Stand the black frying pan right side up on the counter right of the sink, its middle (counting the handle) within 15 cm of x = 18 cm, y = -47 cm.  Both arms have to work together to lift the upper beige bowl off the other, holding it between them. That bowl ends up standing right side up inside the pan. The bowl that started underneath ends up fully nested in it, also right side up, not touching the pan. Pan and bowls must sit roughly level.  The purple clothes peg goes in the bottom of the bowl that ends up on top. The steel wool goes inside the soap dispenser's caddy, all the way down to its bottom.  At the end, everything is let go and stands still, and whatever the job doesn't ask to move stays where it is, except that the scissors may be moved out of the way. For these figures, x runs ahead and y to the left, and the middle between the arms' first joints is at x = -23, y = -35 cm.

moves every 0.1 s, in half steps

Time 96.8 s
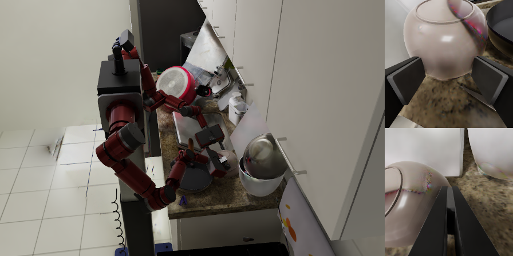C534 R548811613571560537533519408000e473774524 L538815647543555428410521462061e450774734

R493478505505500507500 L494480497493506503500
R491474505508502511500 L494472497487506504500
R491470507508502511500 L496468497485506504500
R493478507505500509500 L498480500491504503500
R493476507507500509500 L496480499489504504500
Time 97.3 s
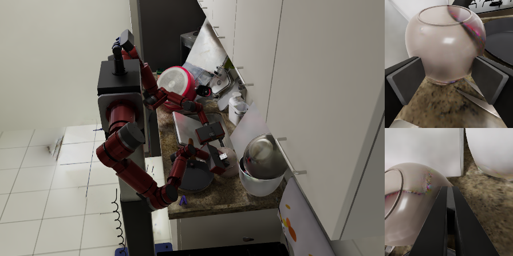C534 R546806613566564539530525408000e475772524 L537810647538550422408514464061e452772738

R489472504508500513500 L492472497483506508500
R489470504510502516500 L494470497483506508500
R491474505508502513500 L496474497485506506500
R489474506510502516500 L494474497482504510500
R487472504513502520500 L492470497478504513500
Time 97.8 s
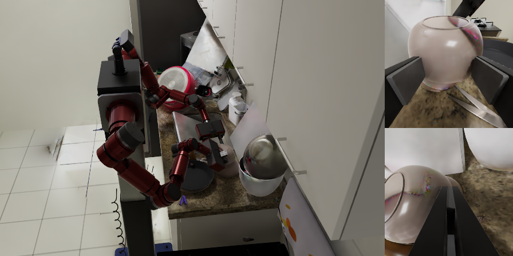C534 R543800613556571543523537410000e478770523 L535802647529538412405498468061e454770740

R487472504511502520500 L492472497478504511500
R488474502513504522500 L491472495476502513500
R485474504516504527500 L488470496473502518500
R490482502511502518500 L492480497480502513500
R490484502513504520500 L492480497480500515500
